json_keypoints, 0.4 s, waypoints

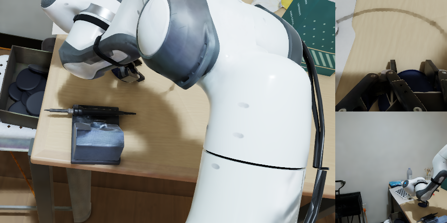R 613 -186 13, -12 -66 -74, -98 18 0, 45. Camera 39 193 867, 42 -40 -82, -34 -90 26
{"arm": {"points": [627.4, -106.6, 101.9, 645.1, -192.0, 13.2, 580.8, -180.4, 13.3]}}

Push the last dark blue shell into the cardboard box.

{"arm": {"points": [642.2, -49.5, 88.6, 657.2, -134.2, -1.1, 593.6, -120.9, -0.8]}}
